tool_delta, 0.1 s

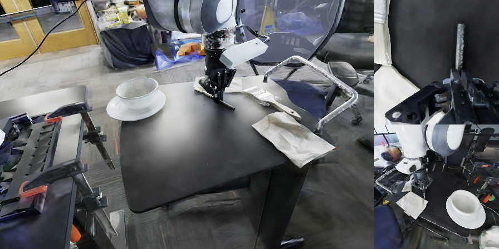R 63 374 594, 0 100 0, -78 0 -63, 9. Camera 388, -6 62 78, 100 9 0

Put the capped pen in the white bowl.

R500501486500500500492
